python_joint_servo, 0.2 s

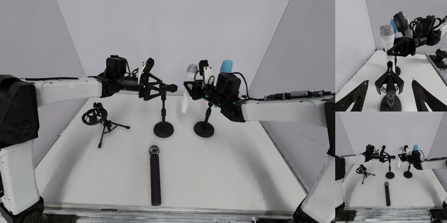R joints 33 105 69 33 -5 9, 467 -84 277, 79 61 -6, -60 79 15, 34. L joints -26 114 91 6 52 14, 436 41 276, 18 -96 -19, -98 -18 -1, 88. Camera -90 6 592, 76 0 -65, 2 -100 1
right.servo_j([0.568, 1.825, 1.204, 0.569, -0.090, 0.154])
right.gripper.move(0.034)
left.servo_j([-0.451, 1.994, 1.595, 0.110, 0.909, 0.236])
left.gripper.move(0.088)

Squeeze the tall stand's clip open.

right.servo_j([0.570, 1.815, 1.236, 0.602, -0.100, 0.146])
right.gripper.move(0.000)
left.servo_j([-0.460, 2.027, 1.632, 0.105, 0.898, 0.228])
left.gripper.move(0.089)
